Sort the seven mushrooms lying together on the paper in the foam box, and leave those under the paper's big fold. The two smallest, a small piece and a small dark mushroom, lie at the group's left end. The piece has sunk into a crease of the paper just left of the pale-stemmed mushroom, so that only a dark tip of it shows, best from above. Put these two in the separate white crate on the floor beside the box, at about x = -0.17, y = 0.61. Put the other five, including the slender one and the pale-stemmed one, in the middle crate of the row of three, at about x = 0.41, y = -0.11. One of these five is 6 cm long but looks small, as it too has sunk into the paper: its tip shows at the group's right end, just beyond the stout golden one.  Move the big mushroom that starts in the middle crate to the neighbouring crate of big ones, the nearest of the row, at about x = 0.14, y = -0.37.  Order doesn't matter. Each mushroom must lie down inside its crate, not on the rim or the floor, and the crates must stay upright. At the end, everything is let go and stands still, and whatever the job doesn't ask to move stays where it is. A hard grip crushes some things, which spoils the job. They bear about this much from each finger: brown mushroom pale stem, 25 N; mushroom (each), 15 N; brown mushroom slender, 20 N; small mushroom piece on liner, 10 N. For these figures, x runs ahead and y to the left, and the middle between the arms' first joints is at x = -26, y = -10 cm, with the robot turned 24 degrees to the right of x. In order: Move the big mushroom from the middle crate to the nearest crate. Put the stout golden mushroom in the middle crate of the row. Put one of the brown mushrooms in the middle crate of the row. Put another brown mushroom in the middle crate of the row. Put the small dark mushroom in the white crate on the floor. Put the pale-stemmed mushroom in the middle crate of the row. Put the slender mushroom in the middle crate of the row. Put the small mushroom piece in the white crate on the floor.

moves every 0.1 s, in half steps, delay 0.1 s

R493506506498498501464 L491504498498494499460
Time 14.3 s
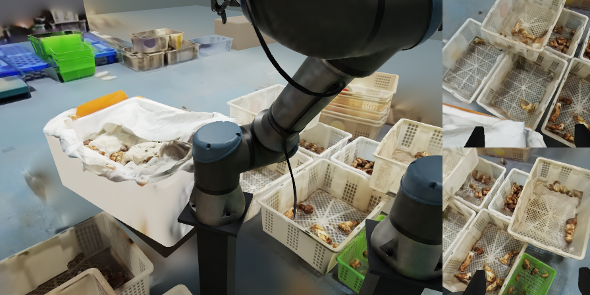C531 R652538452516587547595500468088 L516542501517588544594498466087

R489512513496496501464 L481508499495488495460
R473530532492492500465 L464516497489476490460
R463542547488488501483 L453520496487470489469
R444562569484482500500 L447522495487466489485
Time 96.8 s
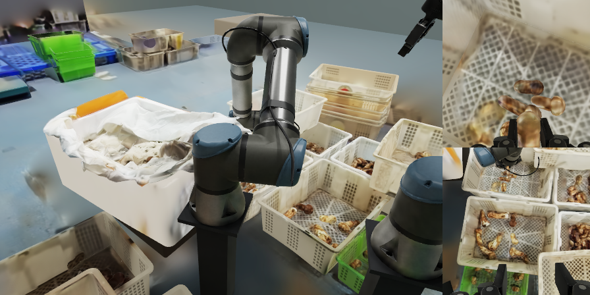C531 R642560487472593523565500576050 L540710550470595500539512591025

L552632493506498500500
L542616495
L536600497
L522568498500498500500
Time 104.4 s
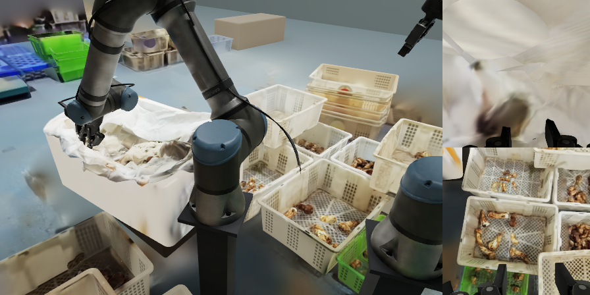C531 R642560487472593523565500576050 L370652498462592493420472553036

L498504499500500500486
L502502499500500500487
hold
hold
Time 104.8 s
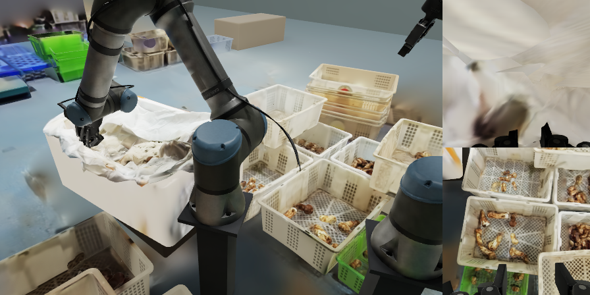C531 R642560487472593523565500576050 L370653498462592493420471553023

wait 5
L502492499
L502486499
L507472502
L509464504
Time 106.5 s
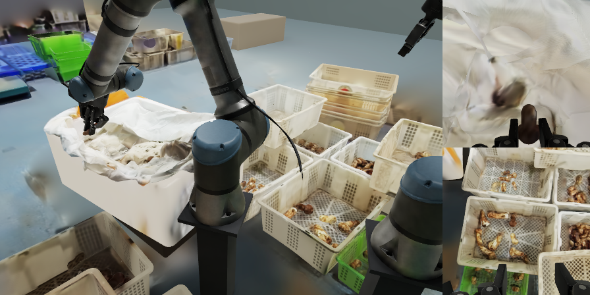C531 R642560487472593523565500576050 L378635499462592493420472553023

L500496500
L500496500
L498496501
L498496501
L498496501
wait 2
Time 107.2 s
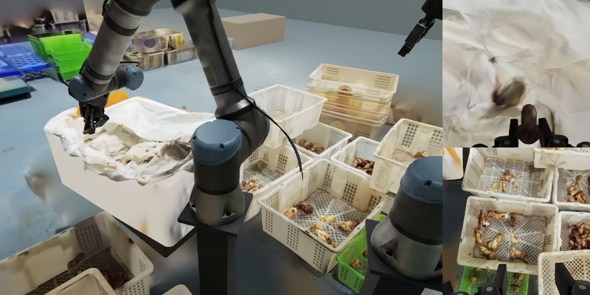C531 R642560487472593523565500576050 L378634499462592493420471553023

hold
L500490494
L502480485499500496500
L505454465500498492500
L508436452501498487500
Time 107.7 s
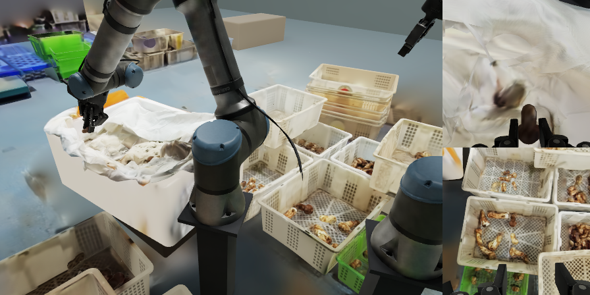C531 R642560487472593523565500576050 L378631497463593492420473553023

L505410431501496487500
L503404417500498484500
L491408401502498483500
L480420394503498481500
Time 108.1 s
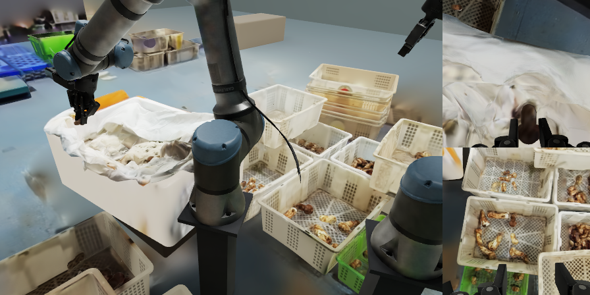C531 R642560487472593523565500576050 L379616484472596492417480552023

L468444378503498481500
L462458369503498481500
L456486363501498481500
L453500361501498481500
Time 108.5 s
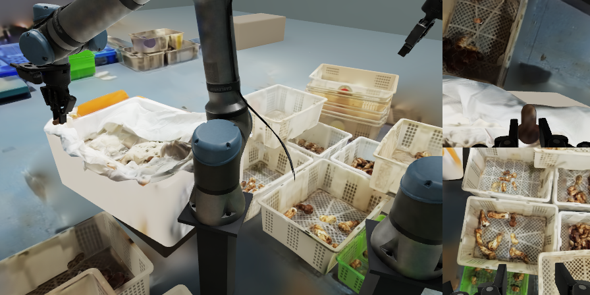C531 R642560487472593523565500576050 L373605462484599493414490550023

L458532370501498481500
L464552379501498481500
L474582399500498484500
L481598410498500484500
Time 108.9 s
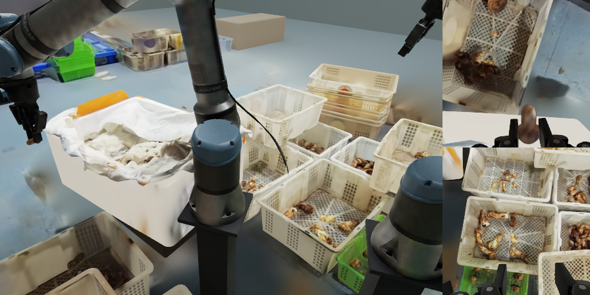C531 R642560487472593523565500576050 L366611438496600494413500549023

L488624424496500486500
L494636429494500485500
L500646438492500486500
L503646441492500486500
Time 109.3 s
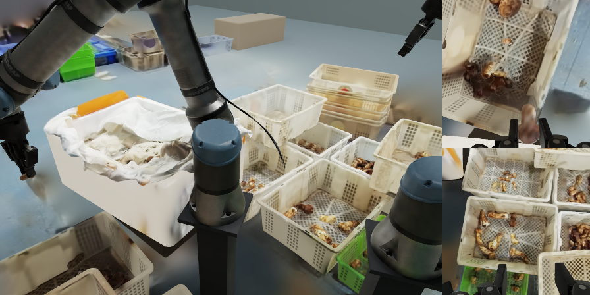C531 R642560487472593523565500576050 L363633424505599491413509549023

L507650448495500487500
L508652450495500487500
L509652454493502487500
L511652454492502486500
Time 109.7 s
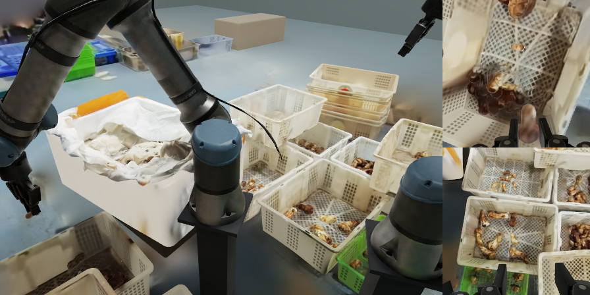C531 R642560487472593523565500576050 L364659414513598486414518549023

L511652456492500486500
L511652456492500486500
L514652457491500488500
L516652459491500488500
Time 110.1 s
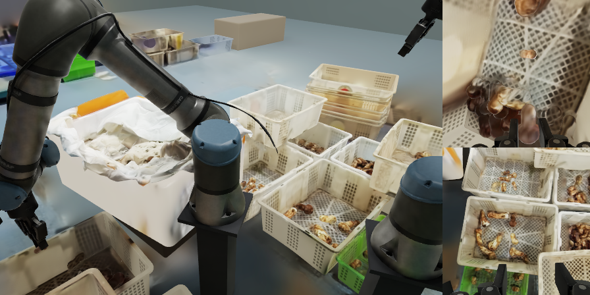C531 R642560487472593523565500576050 L366687406521596481417528548023

L518652460493500487500
L520650460493500487500
L525646460493500489500
L529646461493500489500
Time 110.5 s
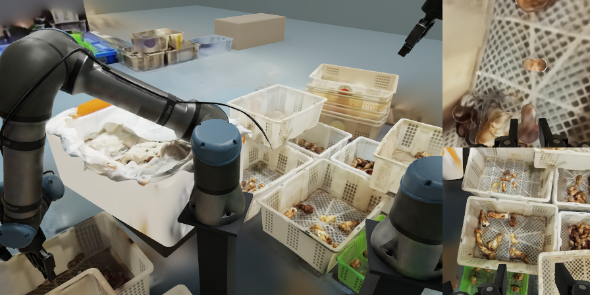C531 R642560487472593523565500576050 L369717398528593475419537546023

L531626467496500493500
L532608471
L526572481
L519550487
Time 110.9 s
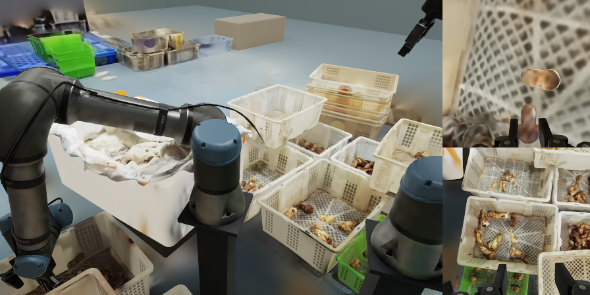C531 R642560487472593523565500576050 L373735393531591474420540545023

L511522495499500498510
L508510498499500498510
L504504501500500500509
L504504501
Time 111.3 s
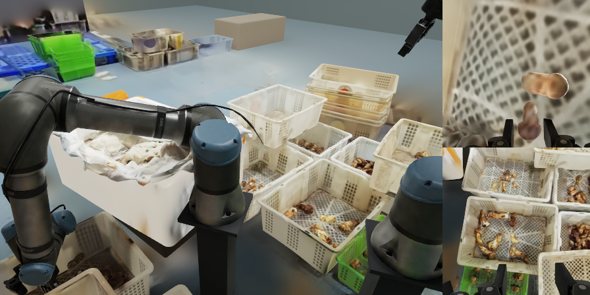C531 R642560487472593523565500576050 L375739392531591473421540545033

L502504501
L504504501
L502502501
hold
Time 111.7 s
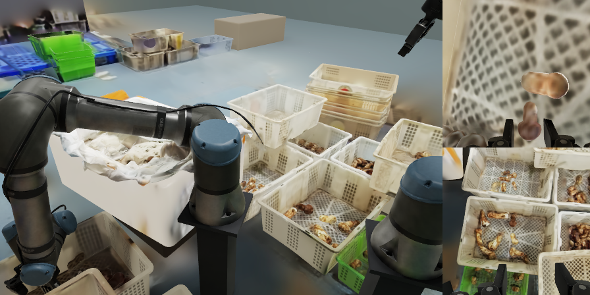C531 R642560487472593523565500576050 L375740392531591474420540545033

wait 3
L497490503
L493482506
L485452512
L476430519
L470396528503500503500
L469380533503500505500
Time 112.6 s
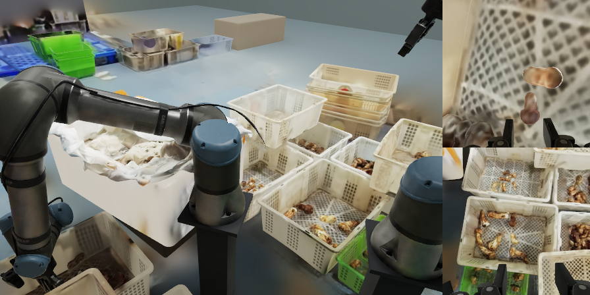C531 R642560487472593523565500576050 L373731394531591474421540545033

L470364537506500509500
L474362536507500511500
L479360539507500513500
L481358538507500513500
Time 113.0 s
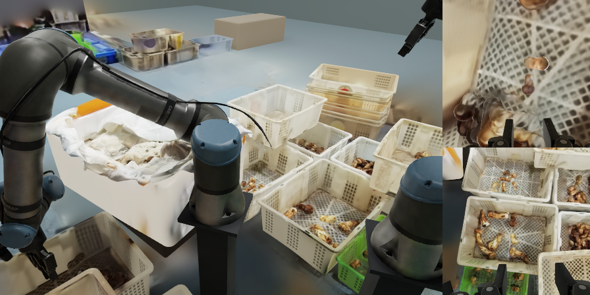C531 R642560487472593523565500576050 L368707401527594478419534547033

L483356539507500513500
L485356539507500513500
L488356542507500513500
L490356542507500513500
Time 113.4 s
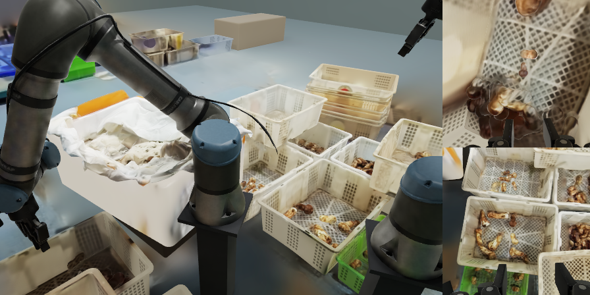C531 R642560487472593523565500576050 L366682408520596482416526548033

L490358542507500513500
L492362541507500513500
L493382537507500511500
L496400532504500509500
